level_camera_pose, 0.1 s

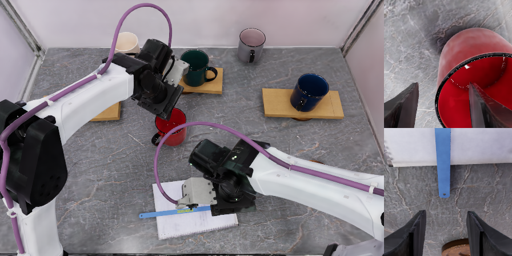R 121 659 166, 2 100 0, -11 0 99, 36. L -90 636 408, 22 91 34, 84 0 -55, 41. Camera 718, 0 87 49, 100 1 0
R530665292502600500489500599036 L478659352522591534584500445041

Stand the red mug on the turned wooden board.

L477664352521592533584500445042
